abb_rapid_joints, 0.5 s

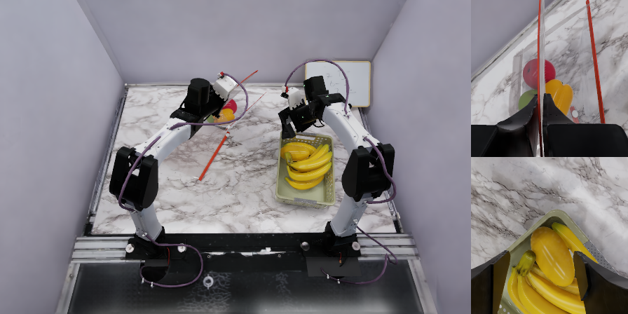R joints 10 106 91 -49 -21 -22, 402 -183 143, 34 42 -84, 63 -77 -13, 75. L joints -24 103 79 2 12 19, 487 72 211, 76 -54 -36, -64 -73 -24, 2. Camera -163 41 951, 49 -1 -87, -1 -100 1
T_ROB_R: MoveAbsJ [10.5,105.6,91.2,-49.3,-20.6,-21.7], vmax, fine, tool0;
T_ROB_R: g_MoveTo 75.0;
T_ROB_L: MoveAbsJ [-23.7,102.7,79.2,2.0,11.7,18.9], vmax, fine, tool0;
T_ROB_L: g_MoveTo 1.9;

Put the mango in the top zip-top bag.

T_ROB_R: MoveAbsJ [4.8,102.5,83.6,-58.7,-22.8,-60.1], vmax, fine, tool0;
T_ROB_R: g_MoveTo 75.2;
T_ROB_L: g_MoveTo 0.0;
